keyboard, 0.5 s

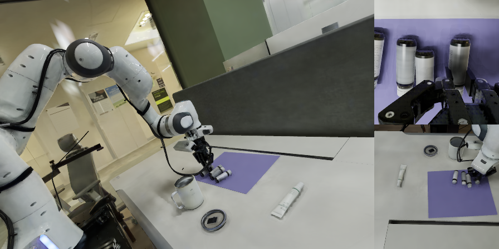R -59 406 845, -2 100 -1, -59 -1 81, 22. Camera 429, -8 19 98, 92 39 0

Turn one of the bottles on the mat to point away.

> f1 x22
